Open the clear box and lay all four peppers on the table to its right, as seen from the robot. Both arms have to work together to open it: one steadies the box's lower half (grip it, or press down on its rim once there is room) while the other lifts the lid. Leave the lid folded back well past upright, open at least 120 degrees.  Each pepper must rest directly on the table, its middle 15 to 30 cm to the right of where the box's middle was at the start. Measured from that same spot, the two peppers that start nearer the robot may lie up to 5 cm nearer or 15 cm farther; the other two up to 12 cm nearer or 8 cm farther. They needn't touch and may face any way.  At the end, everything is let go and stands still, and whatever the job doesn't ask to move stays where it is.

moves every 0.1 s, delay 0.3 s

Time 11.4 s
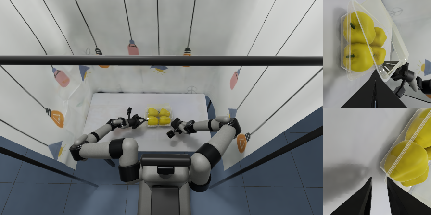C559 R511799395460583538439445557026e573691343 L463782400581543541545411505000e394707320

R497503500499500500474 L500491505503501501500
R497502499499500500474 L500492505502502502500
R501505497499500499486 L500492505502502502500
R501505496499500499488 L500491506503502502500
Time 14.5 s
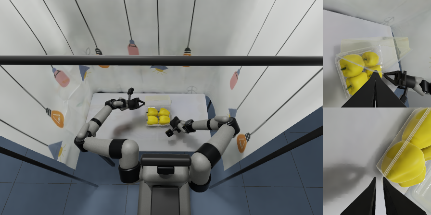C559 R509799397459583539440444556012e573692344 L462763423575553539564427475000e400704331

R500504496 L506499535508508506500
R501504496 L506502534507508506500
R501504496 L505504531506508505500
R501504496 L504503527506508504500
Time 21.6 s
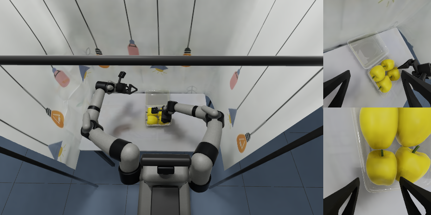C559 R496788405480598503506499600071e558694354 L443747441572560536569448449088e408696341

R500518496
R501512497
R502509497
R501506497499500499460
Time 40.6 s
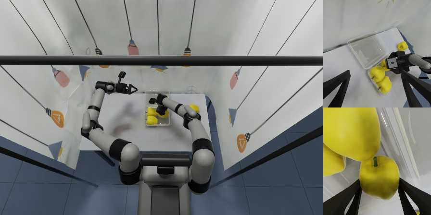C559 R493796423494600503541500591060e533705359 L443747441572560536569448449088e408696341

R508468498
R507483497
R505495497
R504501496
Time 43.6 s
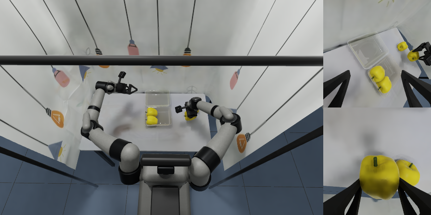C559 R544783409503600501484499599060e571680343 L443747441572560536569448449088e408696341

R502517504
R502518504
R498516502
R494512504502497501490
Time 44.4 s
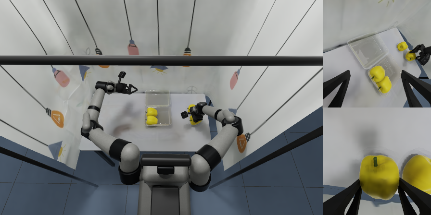C559 R554794407504600501479500598060e574685342 L443747441572560536569448449088e408696341

R495507505
R495506504
R495502505502499501515
R495501505502499501515
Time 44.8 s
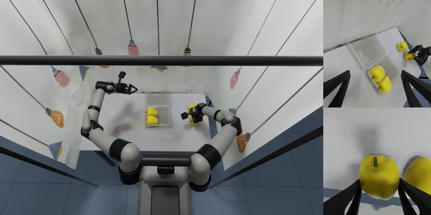C559 R554797406505600500478501598060e574687343 L443747441572560536569448449088e408696341

R495501505502499501514
R494500505
R495499506
R496498504
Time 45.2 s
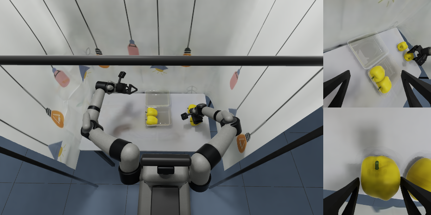C559 R554799406505600500478501598072e574688343 L443747441572560536569448449088e408696341

R498499503
R499499502
hold
hold
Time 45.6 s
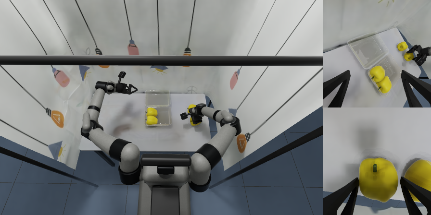C559 R553799407504600502478499598073e574688344 L443747441572560536569448449088e408696341

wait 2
R500489500
R500478500
R498467499
R501464498
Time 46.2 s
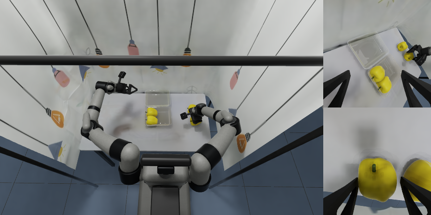C559 R553798408504600502477499597073e574688343 L443747441572560536569448449088e408696341

R490475495499502501500
R478486493499504502500
R468496491499504504500
R466498494500503504500
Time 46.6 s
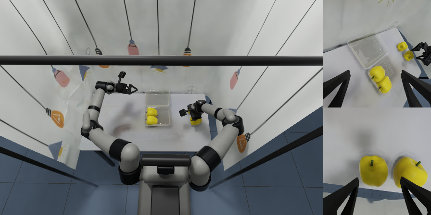C559 R549786409502600505476496597073e574682341 L443747441572560536569448449088e408696341

R462498496501503504500
R462499495500503504500
R462500495500503504500
R463501495500503504500
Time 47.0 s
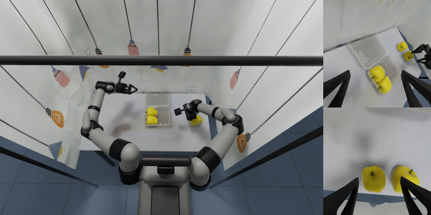C559 R538784408498600505481495598073e572680342 L443747441572560536569448449088e408696341

R463501494500503504500
R463501493500503504500
R463500493500503504500
R462500493500502504500
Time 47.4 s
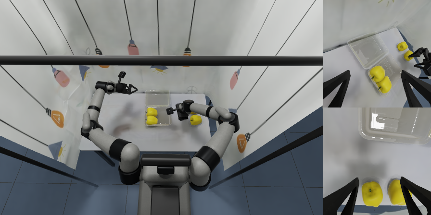C559 R523783407492599507485492599073e569682345 L443747441572560536569448449088e408696341

R463501494500502504500
R463501494500503504500
R463501493500503504500
R462501492500502504500
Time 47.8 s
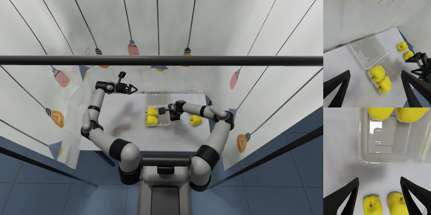C559 R509782406487599509489489599073e565684349 L443747441572560536569448449088e408696341

R463501492500502504500
R464501493500503503500
R464501494499503503500
R466501494499503504500
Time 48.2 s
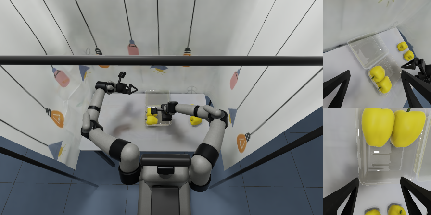C559 R494782406481598512493487599073e559689352 L443747441572560536569448449088e408696341

R479502495500502502500e492513505
R485504495500502501500
R485505496499502501500
R483504496499501502500
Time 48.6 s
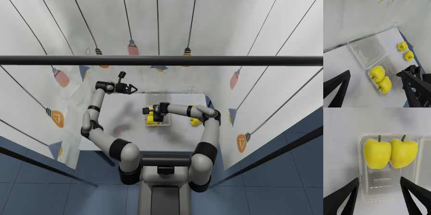C559 R480781404476596513497486599073e554693355 L443747441572560536569448449088e408696341

R487503498500502501500
R495503498
R498506498
R500508499
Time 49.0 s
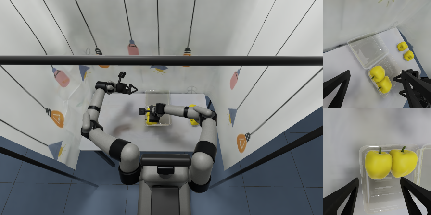C559 R474782404474595514499485599073e551697357 L443747441572560536569448449088e408696341

R501509500
R500509499
R500509499
R499509499
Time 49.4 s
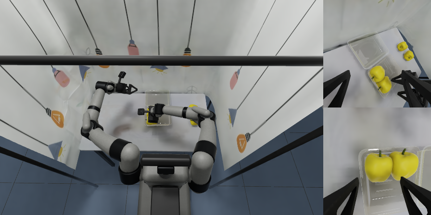C559 R472784404474595514500485599073e549699357 L443747441572560536569448449088e408696341

R500507498
R501505497
R502504497
R502503497
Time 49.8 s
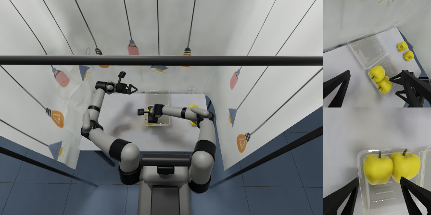C559 R471786404474595515501485599073e548700357 L443747441572560536569448449088e408696341

R501503497
R502503497
R501502498
R501502499
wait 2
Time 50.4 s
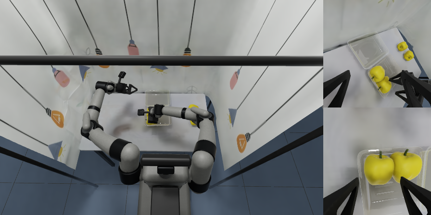C559 R472786404474596514501485599073e548701357 L443747441572560536569448449088e408696341

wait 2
R498505500
R496511501499499501500
R496515501
R498514500
R499512499
R499509500
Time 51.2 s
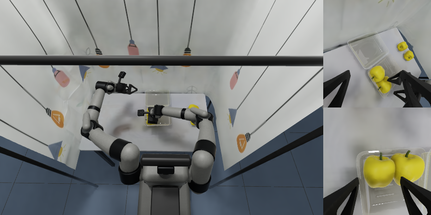C559 R471789405474595514500485599073e547702358 L443747441572560536569448449088e408696341

R499508500
R499508500
R499508499
R499505499
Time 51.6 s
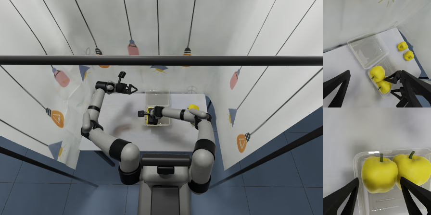C559 R471793405474595514500485599073e546705358 L443747441572560536569448449088e408696341

R499504499
R499503499
R500503499
R500502499
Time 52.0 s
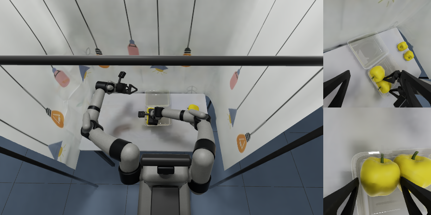C559 R471796405474595514500485599073e546707358 L443747441572560536569448449088e408696341

R500502499
R500502499
R501502499
R501502498
R501502498
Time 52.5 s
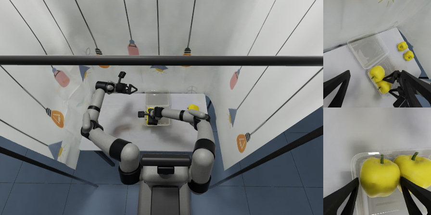C559 R471796406473595514500485599073e545707358 L443747441572560536569448449088e408696341

R501502499
R501502499
R501502499
R501501499
R501501499
R501501499
R501503498
R500505498
R500505498500500499460
R500504498500500499460
R502503500500500499460
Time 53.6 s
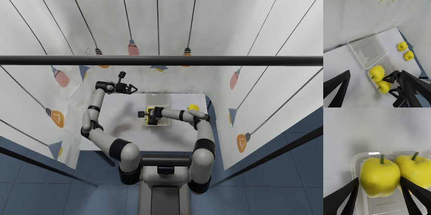C559 R471796406473595514500485599073e545707358 L443747441572560536569448449088e408696341

R502502500500500500460
R502502500500500500460
R502502499
R501502499
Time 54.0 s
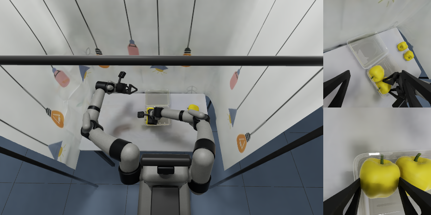C559 R470797405473595514500486599063e545707358 L443747441572560536569448449088e408696341

R503500500
R506499500
R508492501
R512486502
R512473505
R509462507
R509460508
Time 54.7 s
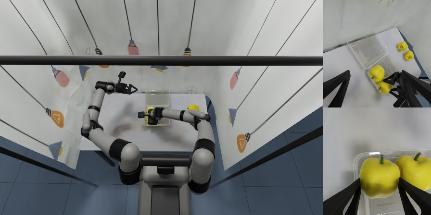C559 R471796405473595513499487599063e546706357 L443747441572560536569448449088e408696341

R510461510
R508475508
R504486507
R500493503
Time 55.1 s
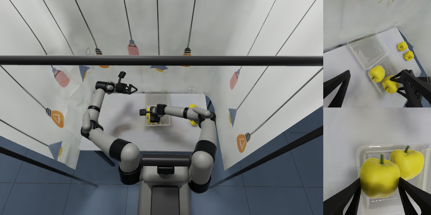C559 R475786405473596512498487599063e550699357 L443747441572560536569448449088e408696341

R500495502
R500495502
R500495502
R500495503
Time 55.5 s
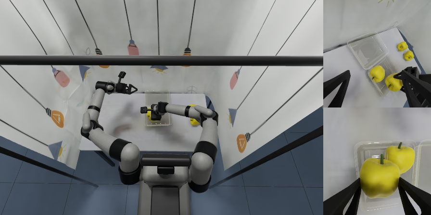C559 R477782406473596513498486599063e552696356 L443747441572560536569448449088e408696341

R499496502
R500497502
R500498501
R500499502
hold
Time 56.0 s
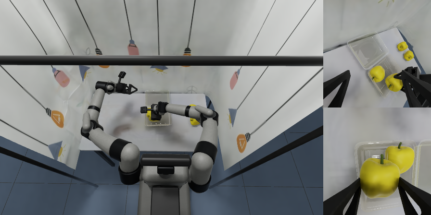C559 R477782406473596513499486599063e552696356 L443747441572560536569448449088e408696341

hold
R510500503
R521499507
R532500510500499499490
R535501509
R535502507500497499490
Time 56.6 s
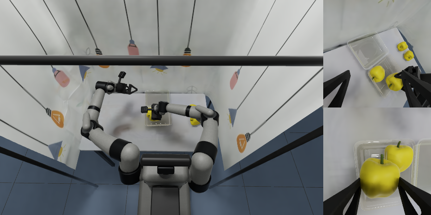C559 R478781407473595513499486599063e553695356 L443747441572560536569448449088e408696341

R535501507
R536502508
R536501508499498500490
R536502508
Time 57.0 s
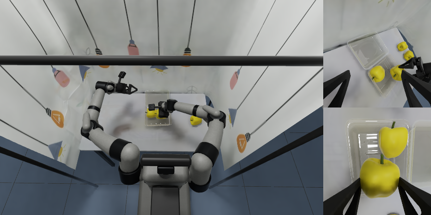C559 R491780411473595513498485599063e560692353 L443747441572560536569448449088e408696341

R538503509500498499490
R538503509
R536502507499498499490
R537503508
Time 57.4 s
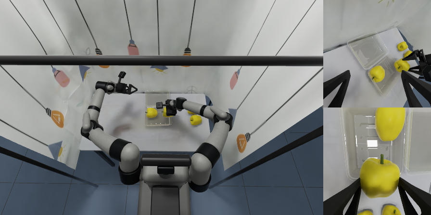C559 R504780415472595513495485599063e567689349 L443747441572560536569448449088e408696341

R537505508499498499490
R532515506
R527522505
R514520500
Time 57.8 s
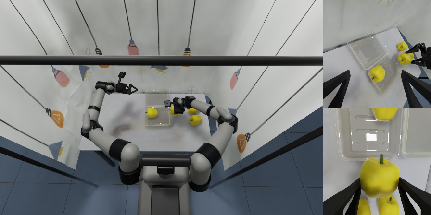C559 R517780419472595512493485599063e571689346 L443747441572560536569448449088e408696341

R506518498
R501518499
R502519501
R499519498
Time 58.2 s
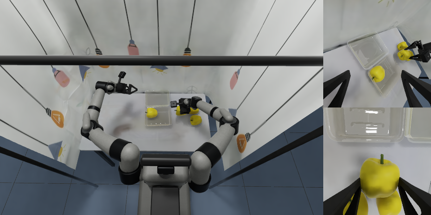C559 R527786421473596512493486599063e573692346 L443747441572560536569448449088e408696341

R495510499
R496507501
R497507502
R497508502
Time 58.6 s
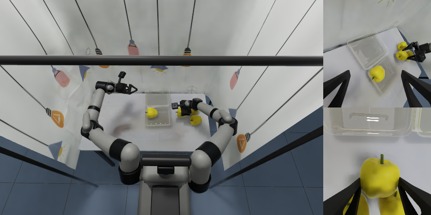C559 R529792420474596510493488599063e573695346 L443747441572560536569448449088e408696341

R496510499
R496510500
R497509501
R497506501
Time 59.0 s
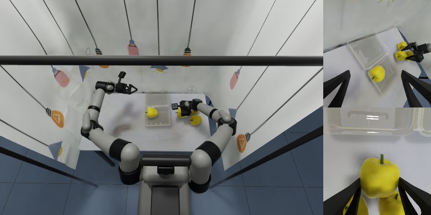C559 R529794420474596511493487599063e572696347 L443747441572560536569448449088e408696341

R496503500501498501515
R496502501501498501515
R497502501501499500514
R498502501
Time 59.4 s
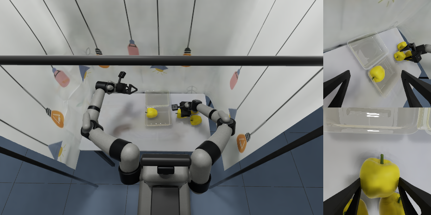C559 R529797420474596510493487599063e572698347 L443747441572560536569448449089e408696341

R497502500
R498502499
hold
hold
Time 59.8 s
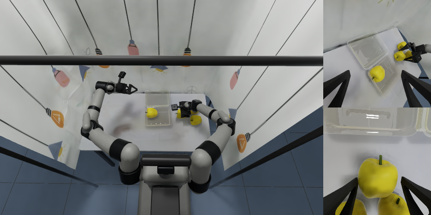C559 R528796421473596511492486599076e572698347 L443747441572560536569448449089e408696341

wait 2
R500490498
R500479497
R498467496
R503461499
R491473497499501498511
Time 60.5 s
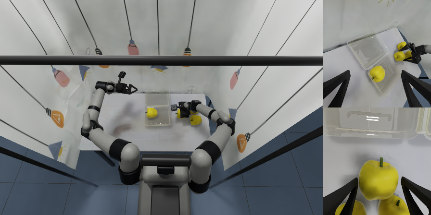C559 R526796420473596511491486599076e572697347 L443747441572560536569448449089e408696341

R478485497498502497511
R467495497498501498507
R458497496498500499500
R459498499499501498500
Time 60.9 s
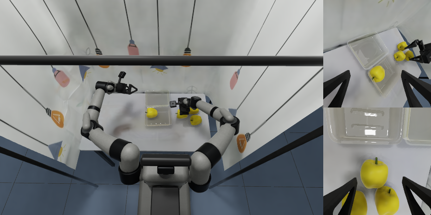C559 R525784421475596514493484598083e572690346 L443747441572560536569448449089e408696341

R461497501
R460495503500501499500
R463496503499502498500
R462497502499502498500
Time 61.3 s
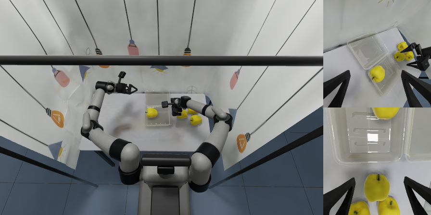C559 R511784419478597511493487599086e565691350 L443747441572560536569448449089e408696341

R460496501499501498500
R461498500499501498500
R462499500499501498500
R461499499498501498500
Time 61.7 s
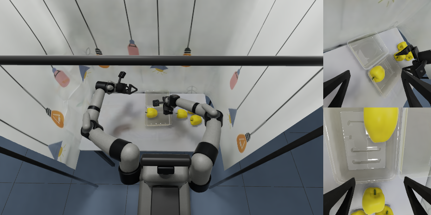C559 R497782421482598512495487599086e555693355 L443747441572560536569448449089e408696341

R464498498498501498500
R474498497
R480501497498501499500
R484503499498502499500
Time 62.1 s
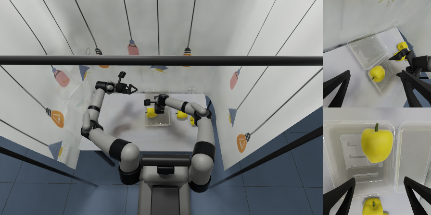C559 R483782422485598513497487599086e543695358 L443747441572560536569448449089e408696341

R485503499
R483501497498500500500
R491500498
R497503499
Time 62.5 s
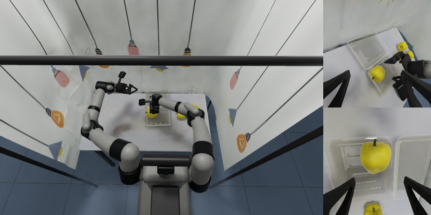C559 R475783423487598513498487599086e535697359 L443747441572560536569448449089e408696341

R499506499
R499508499
R497507498
R496506498
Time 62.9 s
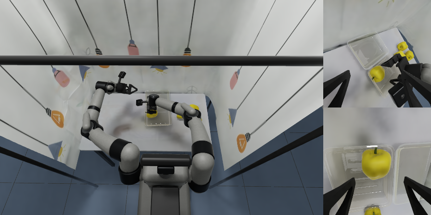C559 R472784423487598513498487599086e531698359 L443747441572560536569448449089e408696341

R496506499
R497503499
R498501499
R498499499
